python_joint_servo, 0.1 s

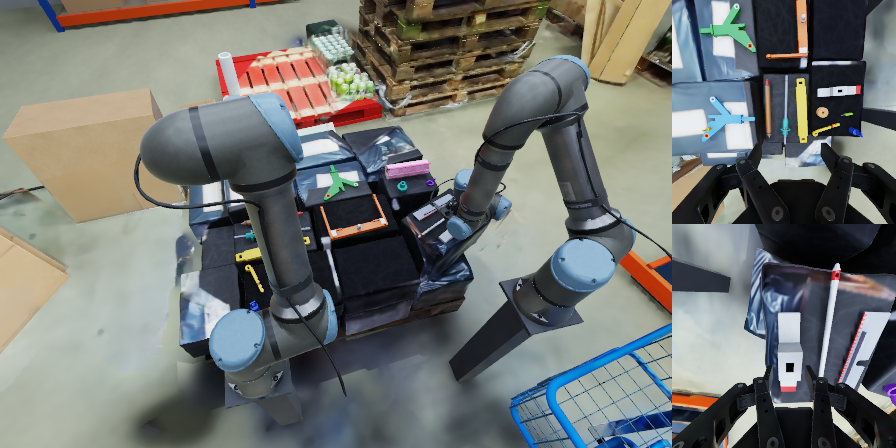R joints -64 -135 -137 0 74 -85, 432 -413 74, 10 -24 -97, 93 38 0, 52. L joints -82 -114 -103 -52 91 97, 599 350 312, 0 0 -100, -100 -1 0, 88. Camera -264 245 1146, 59 -12 -79, -22 -98 -1
right.servo_j([-1.109, -2.359, -2.386, -0.009, 1.291, -1.490])
right.gripper.move(0.052)
left.servo_j([-1.435, -1.990, -1.804, -0.906, 1.589, 1.690])
left.gripper.move(0.088)

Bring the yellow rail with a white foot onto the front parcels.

right.servo_j([-1.115, -2.388, -2.374, 0.012, 1.292, -1.495])
